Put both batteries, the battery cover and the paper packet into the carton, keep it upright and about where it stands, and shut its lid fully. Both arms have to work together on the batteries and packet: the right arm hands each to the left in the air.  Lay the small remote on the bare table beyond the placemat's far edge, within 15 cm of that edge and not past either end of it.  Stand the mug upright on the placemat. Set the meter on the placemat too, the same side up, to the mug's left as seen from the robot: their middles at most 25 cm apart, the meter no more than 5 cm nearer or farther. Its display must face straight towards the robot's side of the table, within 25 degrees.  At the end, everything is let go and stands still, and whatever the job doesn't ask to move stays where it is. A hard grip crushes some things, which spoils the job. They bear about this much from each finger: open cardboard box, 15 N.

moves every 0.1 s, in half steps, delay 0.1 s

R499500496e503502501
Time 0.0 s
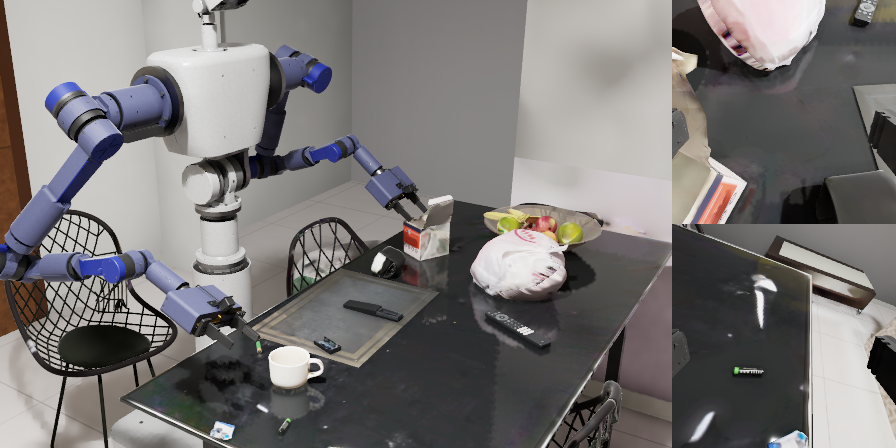C520 R456678576577535446454471416082e320668647 L560681766565561455442501418082e448667849

R502502489497502502500e511506498
R503504476493502507500e518510498
R502506460489504512500e529514497
R498506448486506515500e537518497
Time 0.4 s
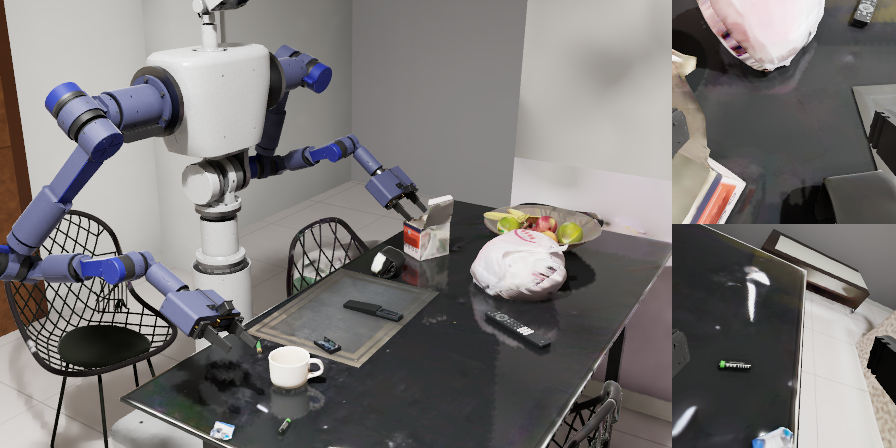C520 R455679573575536444455466418082e321669647 L560681766565561455442501418082e448667849

R497508439484506518500e544520497
R494510431483508521500e553522495
R491512424483510524500e560522495
R489514420483510528500e568522493
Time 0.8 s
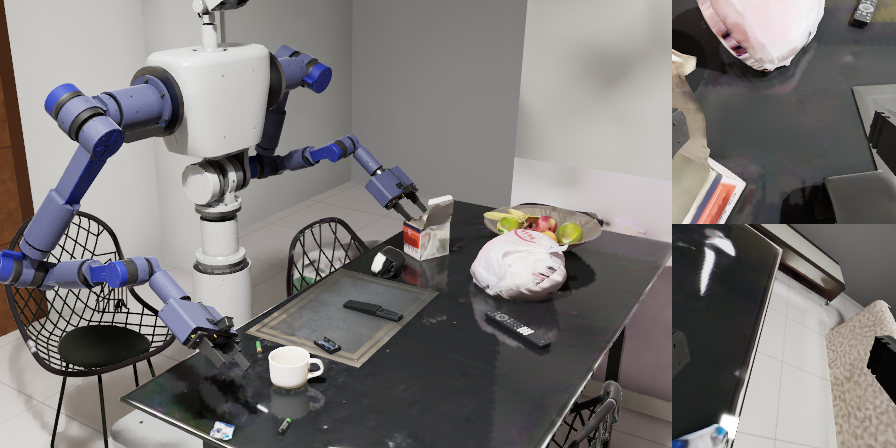C520 R453682557564540434458446427082e332674647 L560681766565561455442501418082e448667849

R485514418485510532500e576522491
R484514419489510534500e584520491
R483518422490508536500e588516491
R483520429494508538500e593512490
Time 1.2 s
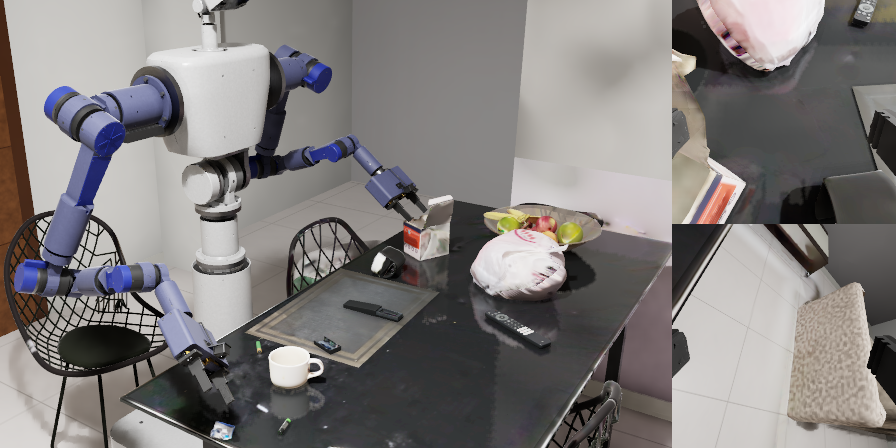C520 R448687539546547425472428437082e349678646 L560681766565561455442501418082e448667849

R483524436500506539500e599508488
R487524446503502539500e601502489
R491528458507500539500e603496488
R497528471512498538500e607490487
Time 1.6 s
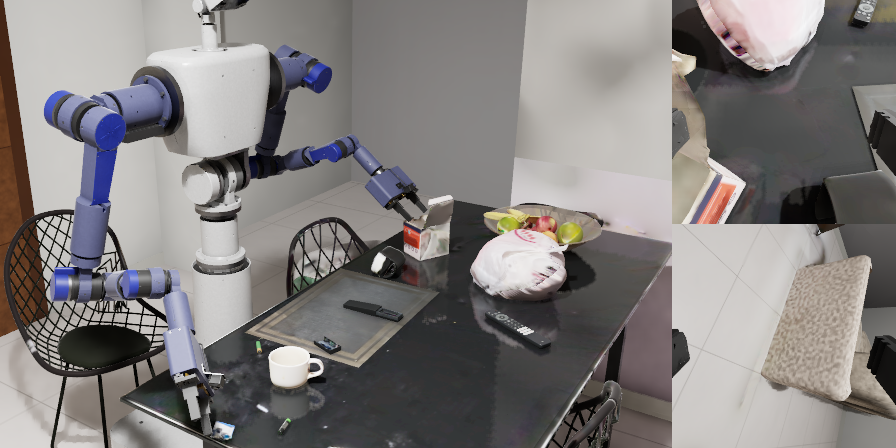C520 R442693526527559424495422438082e369679644 L560681766565561455442501418082e448667849

R505528482516494538500e607484487
R514528495522490536500e606476485
R523526509525486534500e605470487
R531522520528480530500e601466492
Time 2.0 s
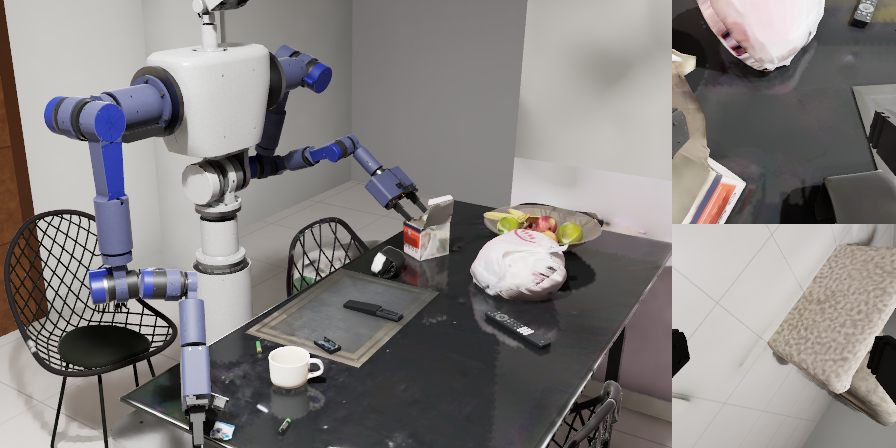C520 R441701523510575435523434428082e391676641 L560681766565561455442501418082e448667849

R540518531528476527500e598460494
R547512540527474522500e593456494
R553506549530472519500e587452496
R556500554531470517500e583448494
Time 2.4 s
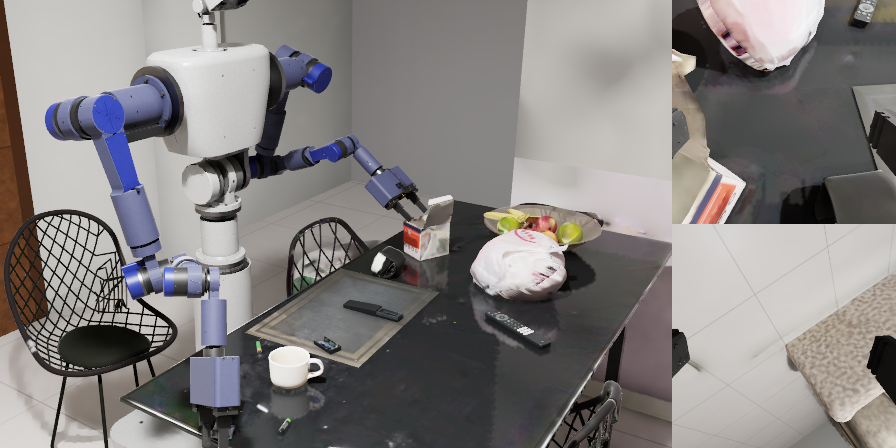C520 R448706531502589454550459423082e412667640 L560681766565561455442501418082e448667849

R561492558529468514500e577446496
R562484559527466511500e570446500
R562480559526466509500e565446499
R559474559524466507500e556448500
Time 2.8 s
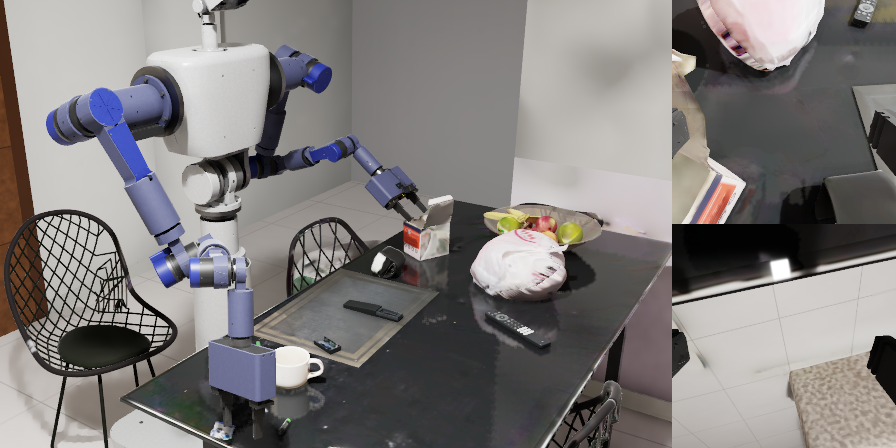C520 R459705544500597476572484433082e427656640 L560681766565561455442501418082e448667849

R554472555522468504500e550452502
R549472551518472502500e542456505
R543472546516474501500e535460505
R539474539513478501500e528466502
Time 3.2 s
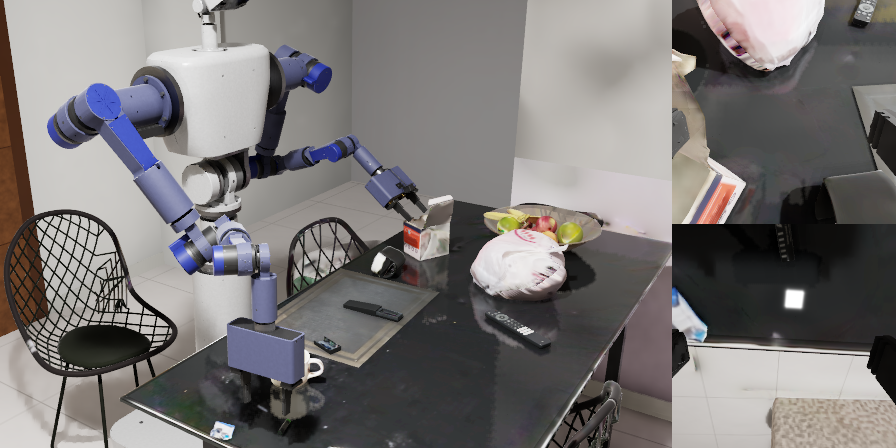C520 R468701557499600493587497450082e437647641 L560681766565561455442501418082e448667849

R532476529510484500500e523472501
R524480520507488500500e517478500
R515486511503492498500e510488500
R508492502e503496501
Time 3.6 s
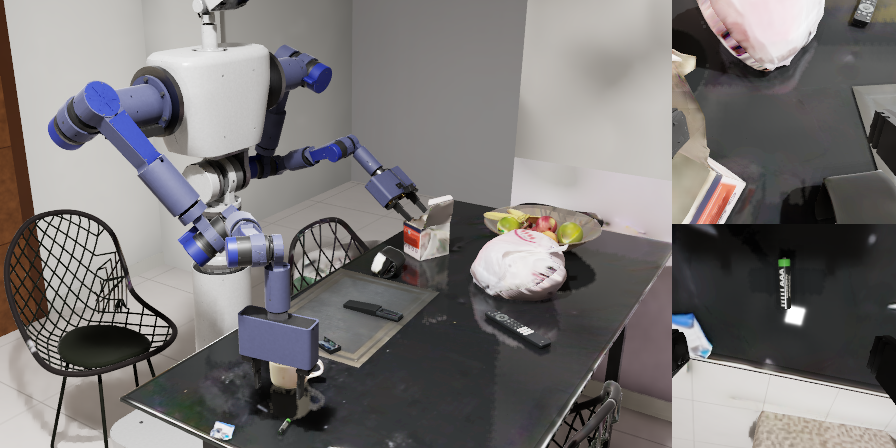C520 R473697563499600501592501461082e442642641 L560681766565561455442501418082e448667849

R508494497
R508494497
R506496498
R506496498
R504496499
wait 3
R502542496e492512498
R504624495498496501500e473534496
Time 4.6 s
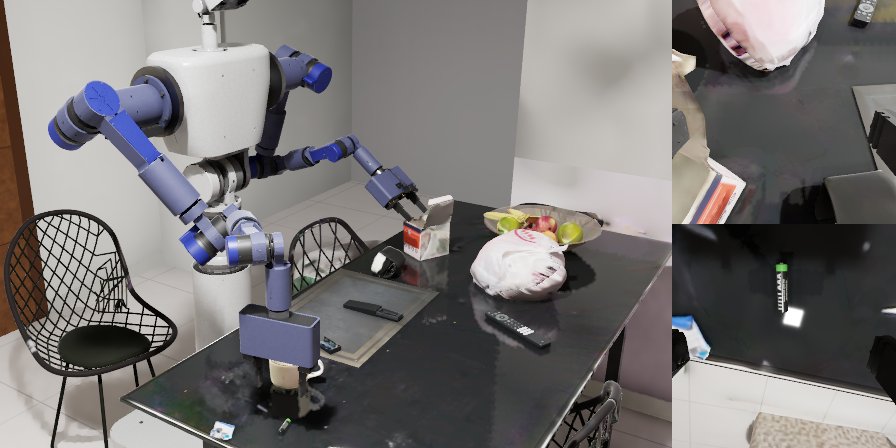C520 R475698563500600501592500462082e441642641 L560681766565561455442501418082e448667849

R501636502e469538497
R496568505e483520497
R497514502
hold
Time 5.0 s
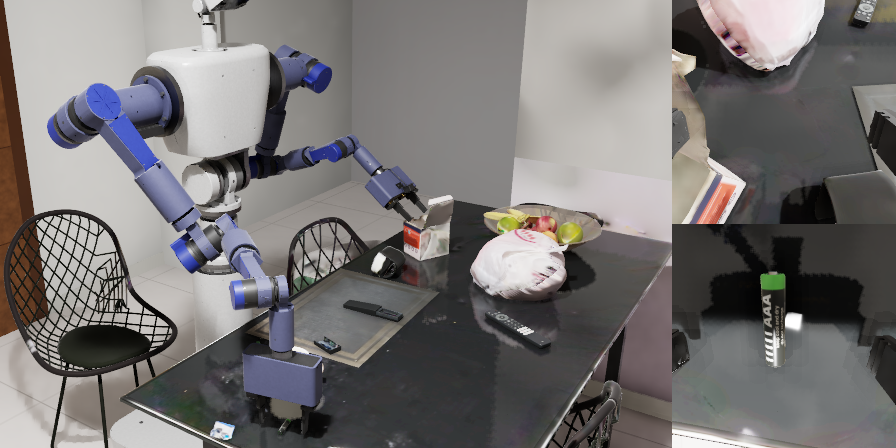C520 R474718564499600501593501463082e437647642 L560681766565561455442501418082e448667849

hold
hold
R500504500 L500500500500500500460
R500506500 L500500500500500500460
R500506500 L500500500500500500461
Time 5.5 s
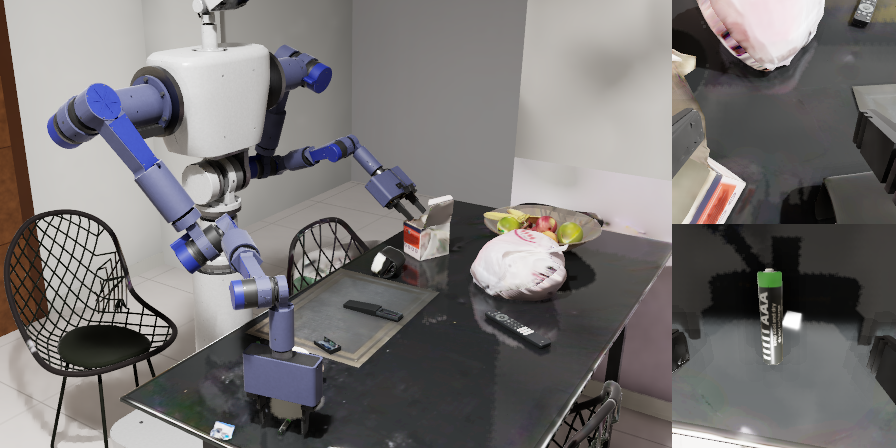C520 R474718563499600501593501463082e437647641 L560681766565561455442501418068e448667849

R500508500 L500500500500500500478
R500508500 L500500500500500500491
R500508500
R500508500
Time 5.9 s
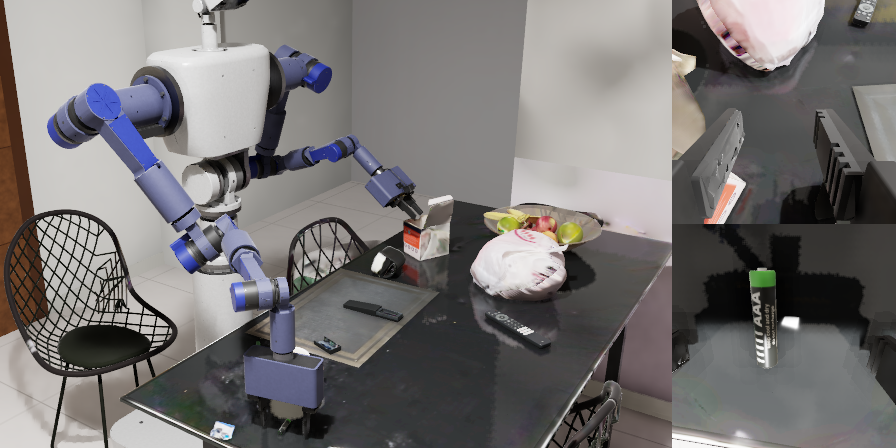C520 R475719563500600500593500463082e437647641 L560681766565561455442501418031e448667849

R500506500
R500506500
R500508500
R500508500
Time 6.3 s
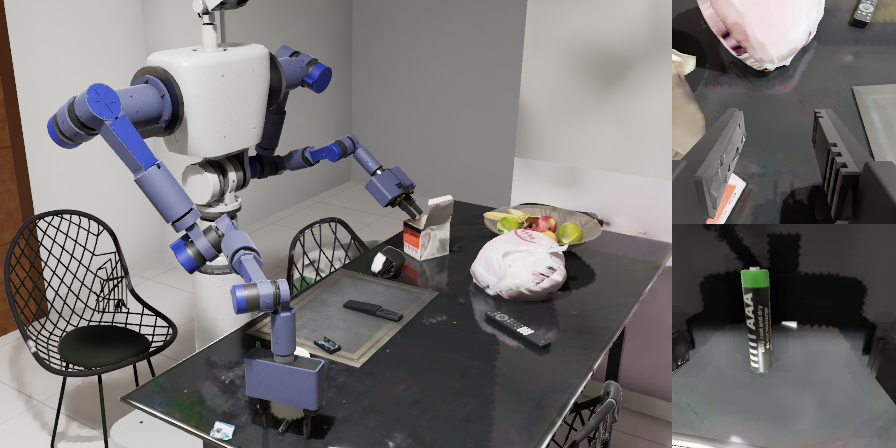C520 R476720563500600500593500463082e437647641 L560681766565561455442501418030e448667849

R500508500
R500508500
R498508501
R500500500
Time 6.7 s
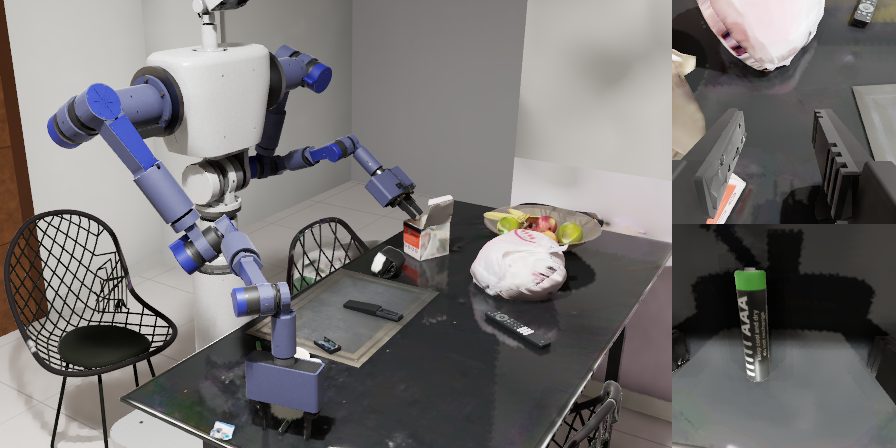C520 R476721563500600500593500463082e437648641 L560681766565561455442501418030e448667849

R500500500
R498500501
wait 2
R500498500
hold
R498500501500500500460
R498500501500500500460
R500500500500500500460
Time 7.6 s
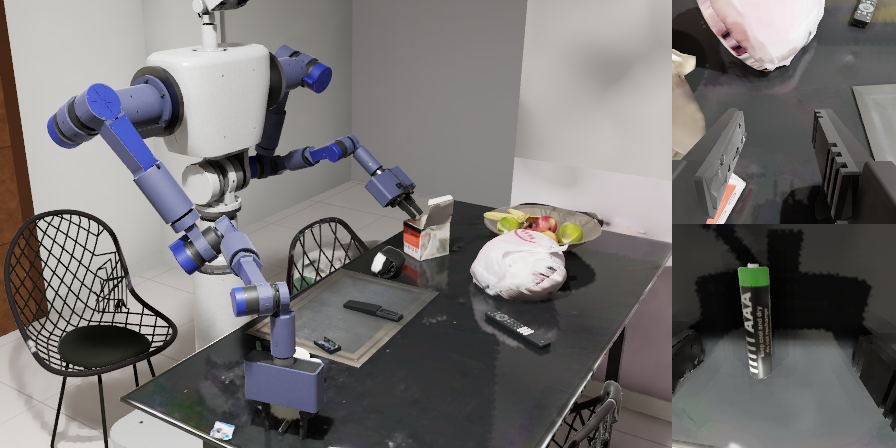C520 R475721563500600500593500463069e437648641 L560681766565561455442501418030e448667849

R502498499500500500460
R500498500500500500461
R500500500500500500477
R500500500500500500491
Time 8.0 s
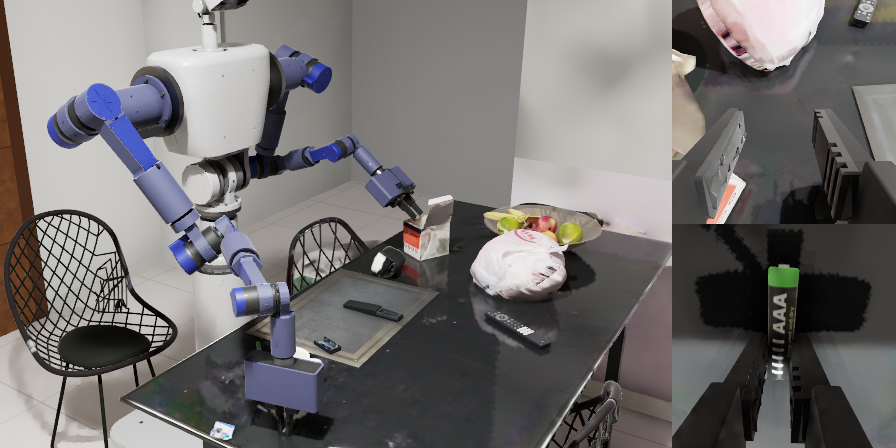C520 R475721563500600500593500463009e437648641 L560681766565561455442501418030e448667849

R500500500500500500492
R500500500500500500492
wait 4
R500452500
R500404500
R502438499
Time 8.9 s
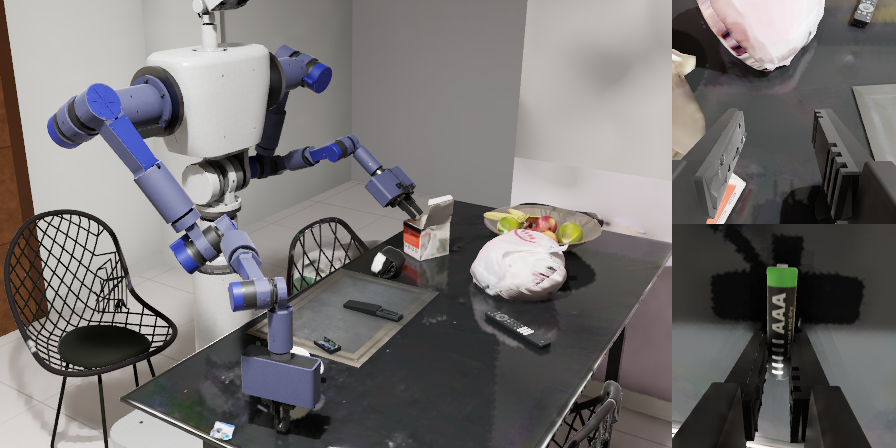C520 R474715563499600500593501463009e437647641 L560681766565561455442501418030e448667849

R502486499
hold
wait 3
L499498496e504502499
L501496480495502503500e515506497
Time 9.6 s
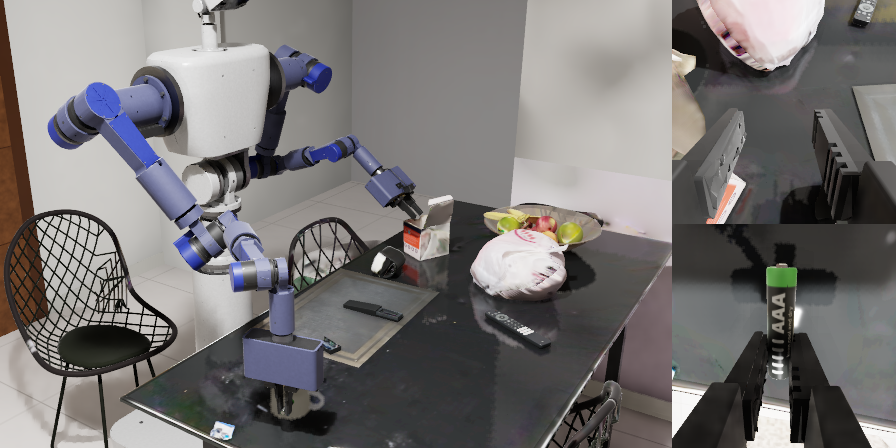C520 R475709562500600499593500463009e439645641 L560681766565561455442501418030e449667849

L499490460487504506500e528512495
L498482441480506509500e543516492
L495476426477510513500e558520489
L491470412477512516500e573522486
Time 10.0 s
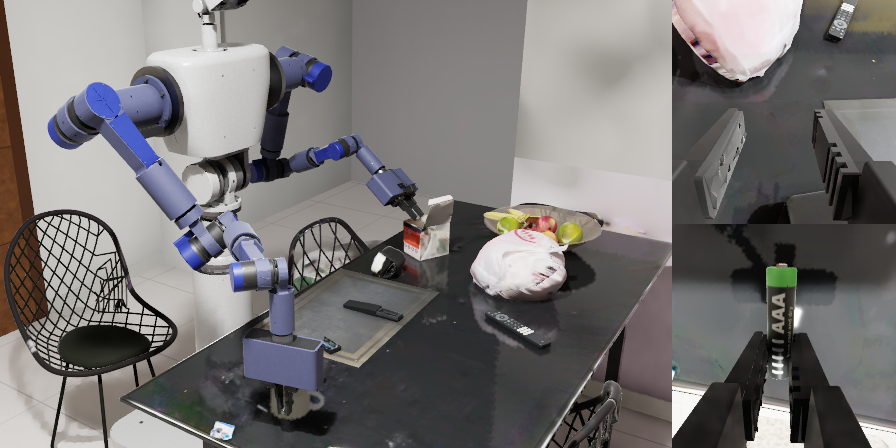C520 R475709562500600499593500463009e439645641 L559678756559560446440488421030e455670847

L485464404474514518500e584520484
L478458401473518521500e592516483
L471452401475520524500e603512478
L465448403479520526500e611506475
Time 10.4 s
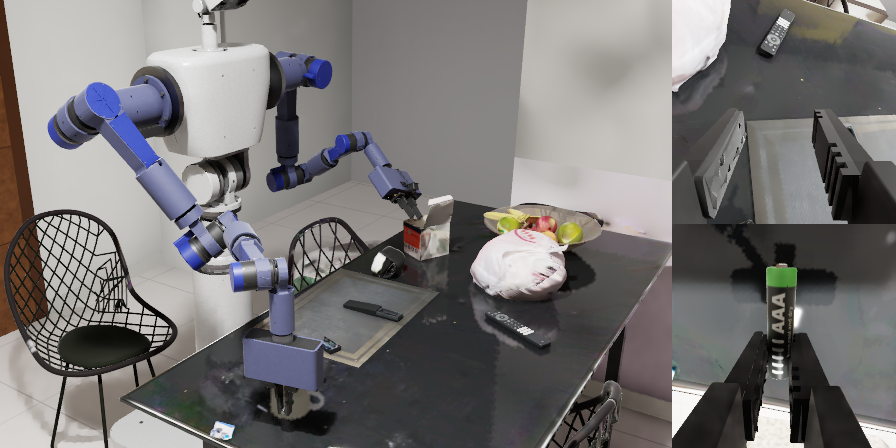C520 R475709562500600499593500463009e439645641 L554670735542556428435464433030e474673844

L458448410485522527500e616498474
L451448422488524528500e618490475
L447450432491524530500e617480476
L447452447498524528500e617472476
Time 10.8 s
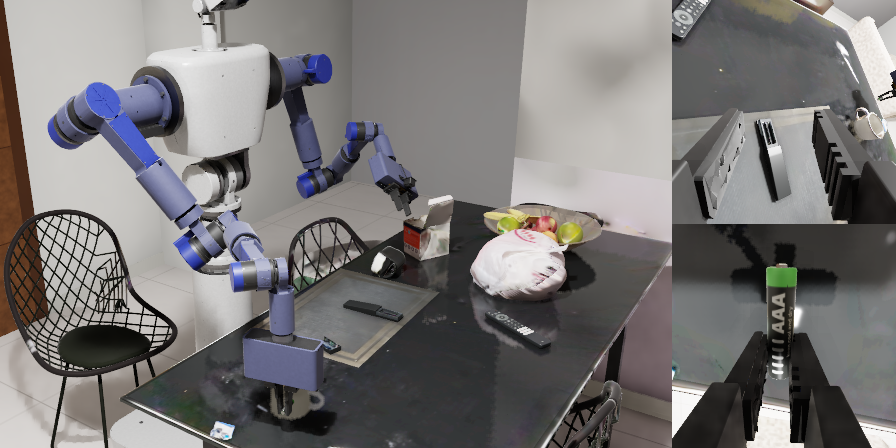C520 R475709562500600499593500463009e439645641 L543660716516554417436441450030e498672838

L447456461504524527500e615464477
L447460476509520528500e609456479
L452462489511518526500e602450483
L457466501514516524500e593444487
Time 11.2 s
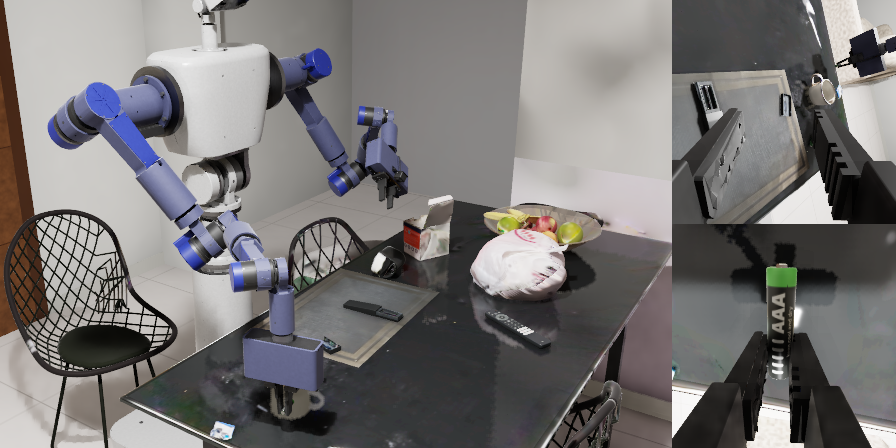C520 R475709562500600499593500463009e439645641 L530652709489558419444429457030e522664834

L461470510519514524500e586442487
L466472518519512521500e576440491
L473474521520508518500e565442496
L478476525518506516500e557446498
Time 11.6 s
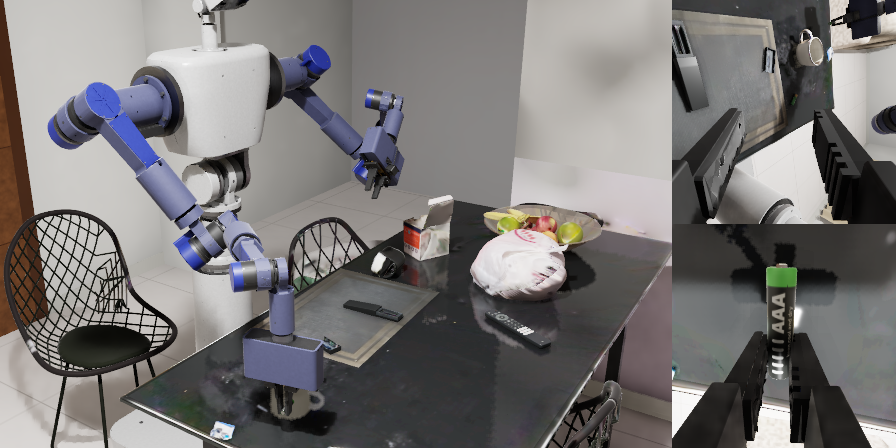C520 R475709562500600499593500463009e439645641 L522646711472564428452426453030e538654832

L484478526516506513500e546452500
L487482523514504510500e539458500
L491484518513502508500e529464500
L493488515509500506500e522474500
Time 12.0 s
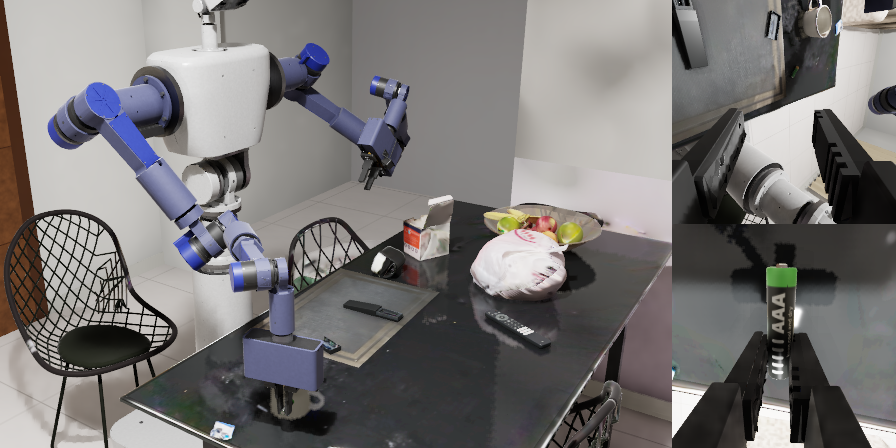C520 R475709562500600499593500463009e439645641 L518642716462569438458428445030e548643832

L496492508505500504500e510486500
L499498503e504494499
hold
hold
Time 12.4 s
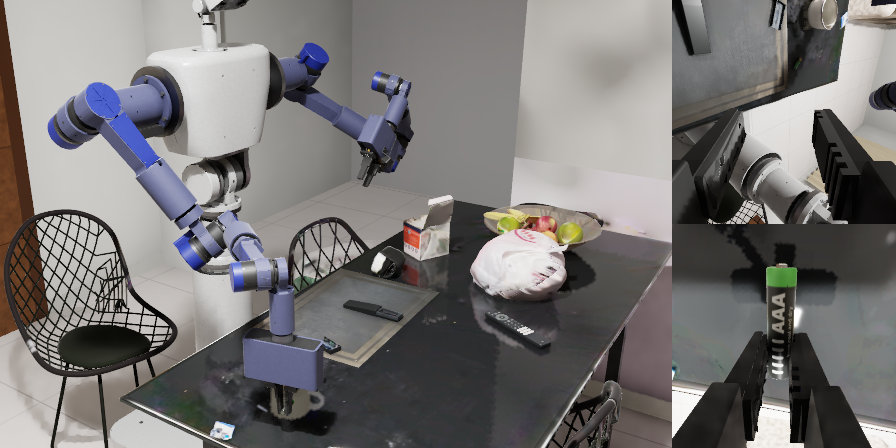C520 R475709562500600499593500463009e439645641 L517641718460571442460429442030e551640831

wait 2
R507496503e499500503
R527486508498502494492e499502506
R557474517495504486492e495504511
R581460530495504482492e493508515
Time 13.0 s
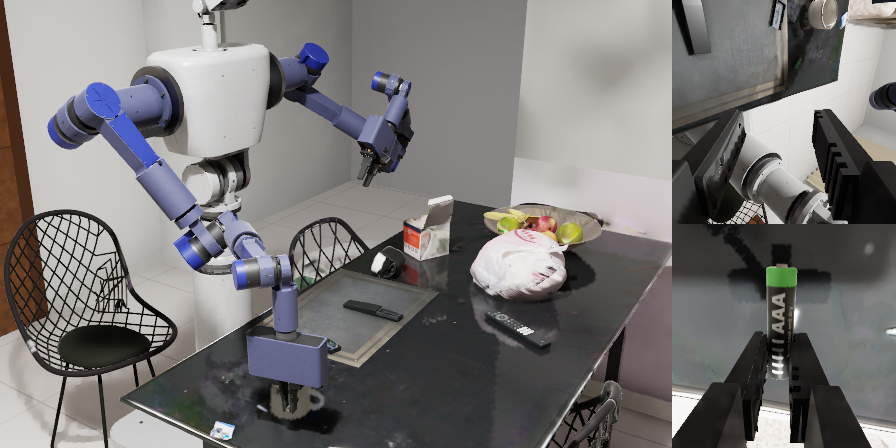C520 R480707563503600499592496462009e439645642 L517641718460571442460429442030e551640831

R603448548495504479492e492508517
R620438568496502473492e492510520
R628430594501500470492e489512522
R628424623507500468492e487512523
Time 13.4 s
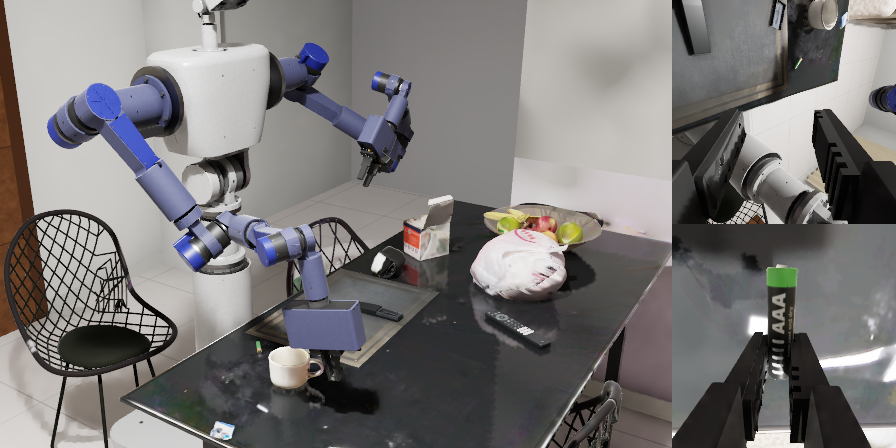C520 R500697573518598495589481459009e437647645 L517641718460571442460429442030e551640831

R625416652512496468492e484514526
R610416679516492470492e483514524
R590416703520488472492e481516525
R565420719525484476492e480516524
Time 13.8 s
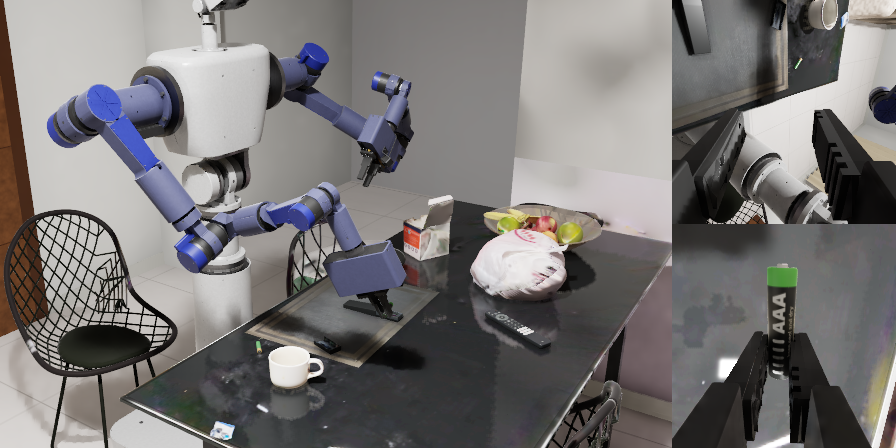C520 R527679605542591504583464457009e434650650 L517641718460571442460429442030e551640831

R537424731529482482492e481514522
R508432735531480489492e480514521
R482440725529478492492e479514519
R458450708528478498492e481512515
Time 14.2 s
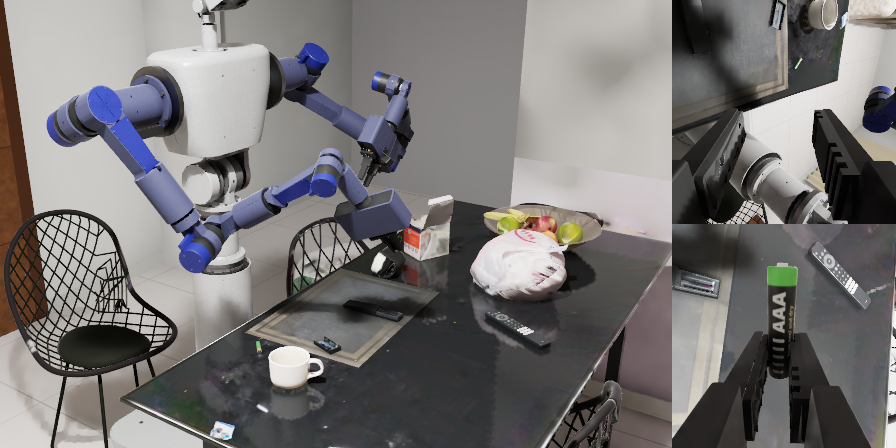C520 R535661661552579532583462459009e429653656 L517641718460571442460429442030e551640831

R443458687526478502492e483510514
R440466657519480504492e486508512
R442474624516482506492e490506507
R451482587512486504492e492506506
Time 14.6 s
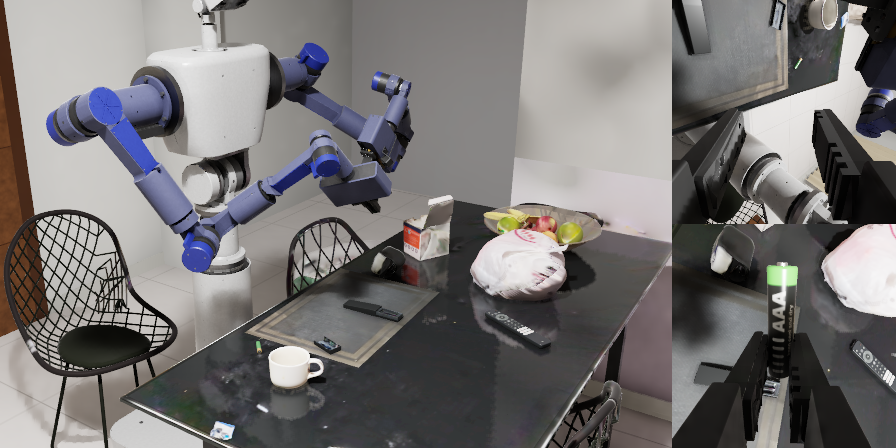C520 R524652699544572553589470466009e426655659 L517641718460571442460429442030e551640831

R471492546507492503492e495504503
R491498516e500500500
R499498503
hold
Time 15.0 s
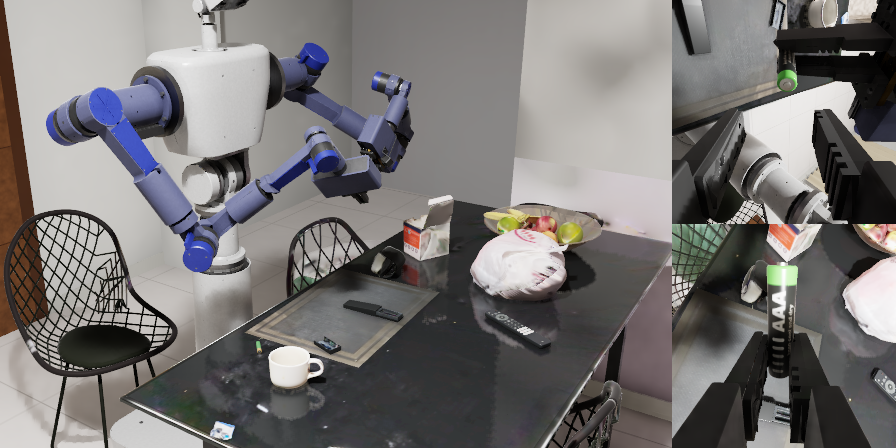C520 R519650708540571558592473470009e425656659 L517641718460571442460429442030e551640831

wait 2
R500490517
R498480533
R498476536
R499476534
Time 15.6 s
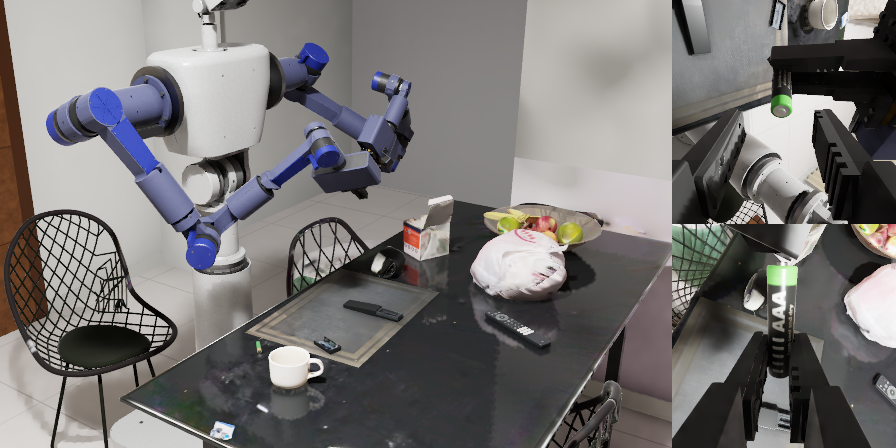C520 R518648713540570559592474469009e426655661 L517641718460571442460429442030e551640831

R500486522
R499496506e503498491
Re501500487
hold
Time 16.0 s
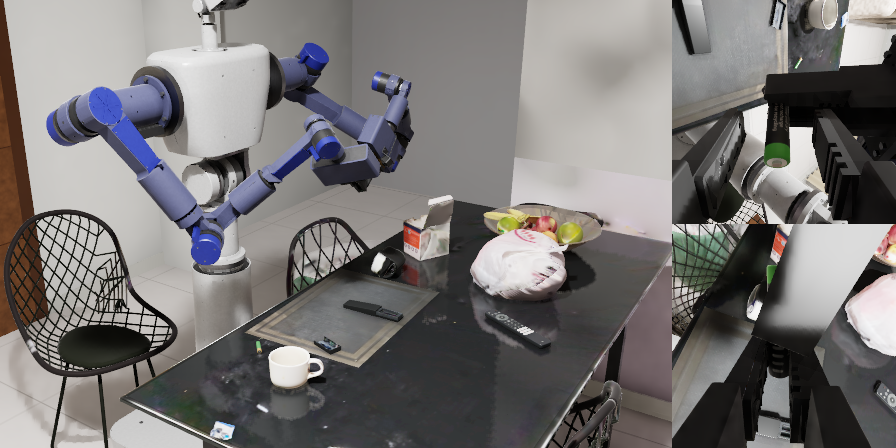C520 R518645717539570559592474470009e427654663 L517641719460571442460429442030e551640831

hold
L500500500500500500469
L500500500500500500469
L498500501500500500483
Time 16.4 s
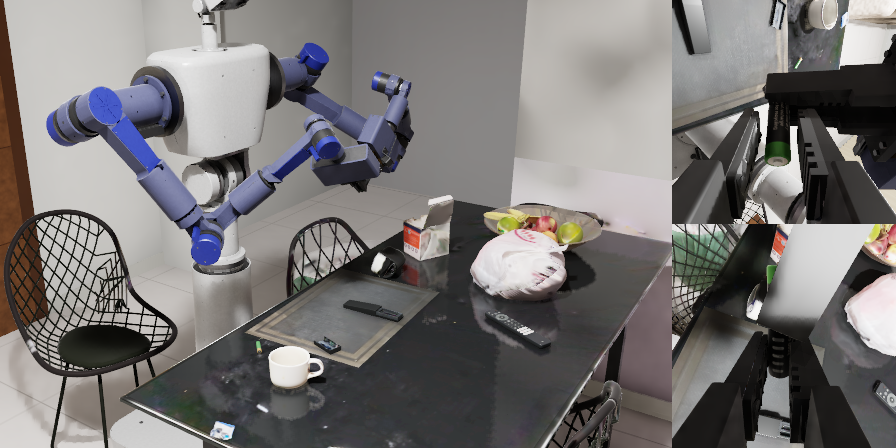C520 R518645717539571559592474470009e427654662 L517641719460571442460430441013e551640831

L500500500500500500491
L500500500500500500491
L498500501500500500491
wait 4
R500500500500500500524
R500500500500500500524
R500500500500500500514
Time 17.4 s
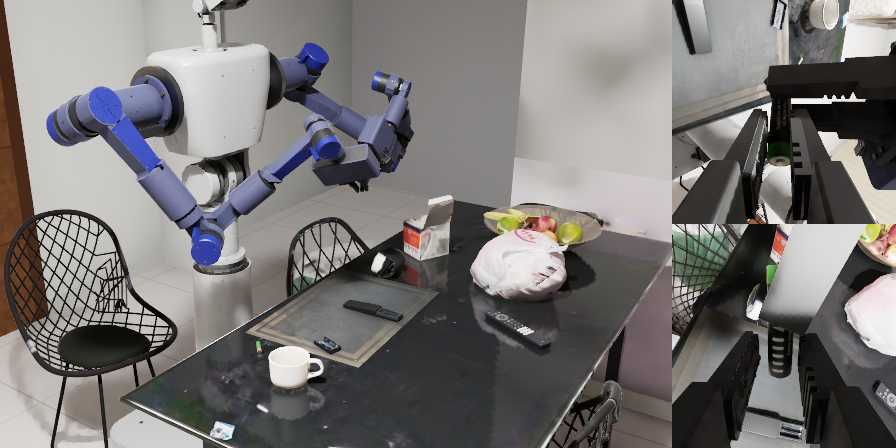C520 R518645717539570559592474470024e427654662 L517641719460571442460430441009e551640832

hold
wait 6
L507500503501502497491e499500503
L521504513499502491491e495504511
L538510530496504483491e487512523
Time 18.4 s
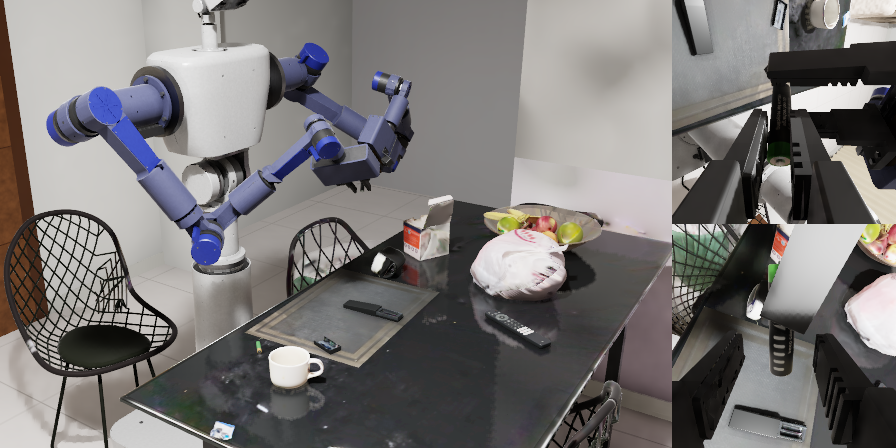C520 R518645717539571559592474470031e427654662 L518641719460572442458430442009e551640832

L556518546499506477491e479516534
L571522561501506473491e477516537
L579524577502506467491e471518546
L586528594507508464491e467518551
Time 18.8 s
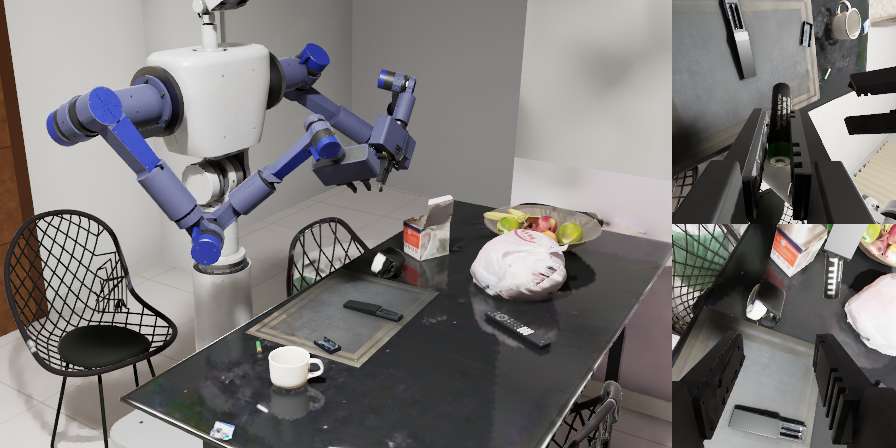C520 R518645717539571559592474470031e427654662 L532645730472577443442439445009e547643839

L587530610512510465491e464516554
L585530624515510465491e461514556
L578528636519510468491e457512558
L571524643521510471491e459508557
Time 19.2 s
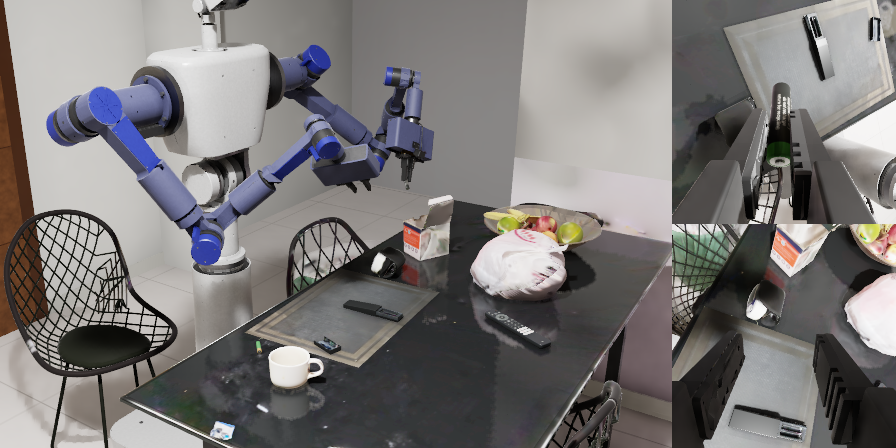C520 R518645717539571559592474470031e427654662 L549650751489586450425460447009e540646849

L561518645524510474491e460504554
L545514644527510479491e463500549
L534510634526510485491e466498545
L522506618521508488491e468498539
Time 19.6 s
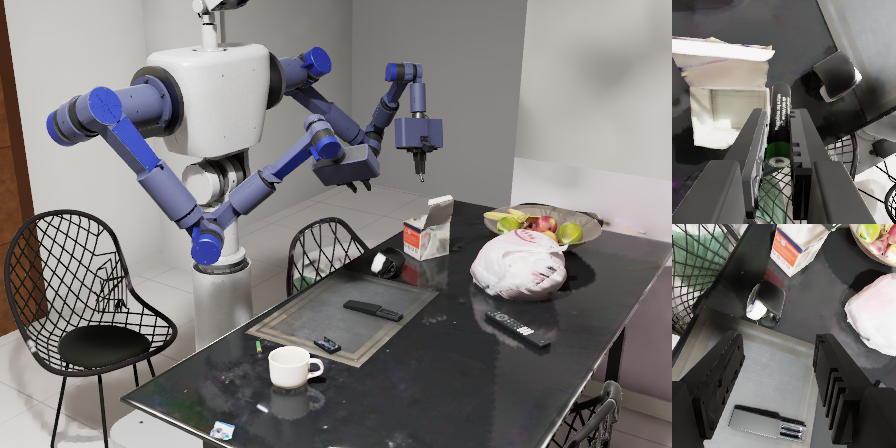C520 R518645717539571559592474470031e427654662 L563654786505595469414488451009e531646862

L513502597519506492491e473498531
L508500572515504494491e483496521
L504500541508502497491e489498512
L500500514e496500505
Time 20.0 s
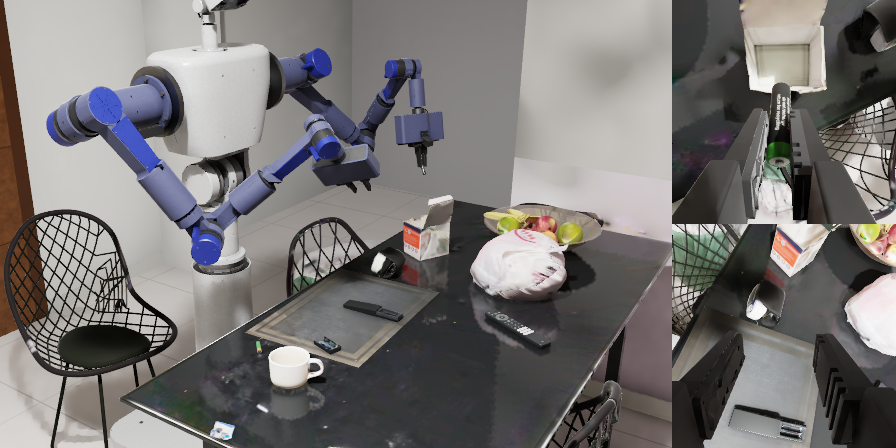C520 R518645717539571559592474470031e427654662 L566654805509598481411499454009e526646868

hold
hold
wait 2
L505512494e496504498
L516546477497498502491e483520492
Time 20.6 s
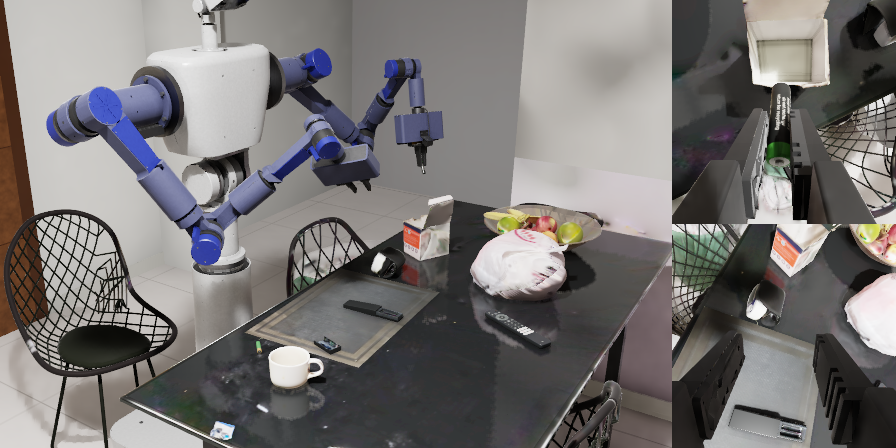C520 R518645717539571559592474470031e427654662 L566655806510598482411500454009e525647868

L526590460495494503491e464536486
L529630454495494503491e446548481
L521656459498494504491e433552480
L507668468503496501491e427548482
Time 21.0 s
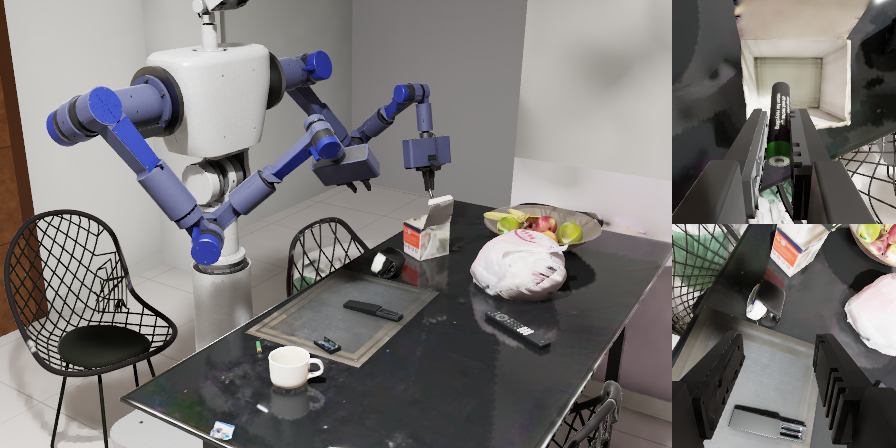C520 R518645717539571559592474470031e427654662 L573676798509597479413497451009e517654865

L494658477506500498491e427540485
L484628487506502498491e438530487
L485578493e458518492
L492530498e483506497
